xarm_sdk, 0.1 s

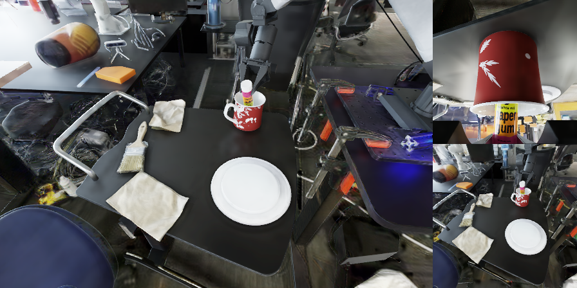R 418 -83 131, 20 62 -76, -95 31 0, 27. Camera 443 458 438, 8 -71 -70, -99 -11 0
arm.set_servo_cartesian([418.4, -83.2, 130.5, 180.0, 40.7, -108.2])
arm.set_gripper_position(313)

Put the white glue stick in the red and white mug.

arm.set_servo_cartesian([412.5, -82.1, 114.8, 178.0, 40.8, -109.0])
arm.set_gripper_position(175)
